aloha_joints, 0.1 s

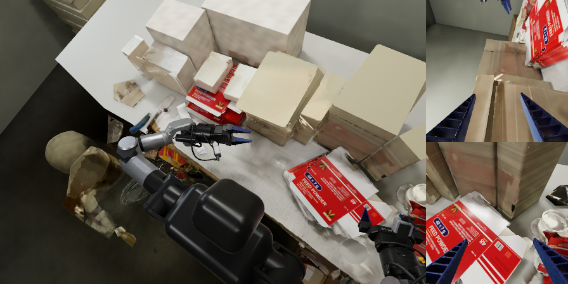R joints 39 -65 -58 -122 -106 56 -115, 343 -426 227, 76 29 -57, 36 -93 0, 103. L joints -6 82 -22 -119 10 -37 115, 356 114 248, 35 -94 3, -16 -9 -98, 71. Camera 117 -117 1176, 14 35 -92, 54 -81 -23
[-0.108, 1.429, -0.389, -2.079, 0.172, -0.638, 2.002, 0.69, 0.679, -1.141, -1.006, -2.130, -1.851, 0.975, -1.998, 1.00]

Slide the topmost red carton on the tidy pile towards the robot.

[-0.344, 1.413, -0.493, -2.017, 0.056, -0.664, 1.935, 0.68, 0.679, -1.141, -1.006, -2.130, -1.851, 0.975, -1.998, 1.00]
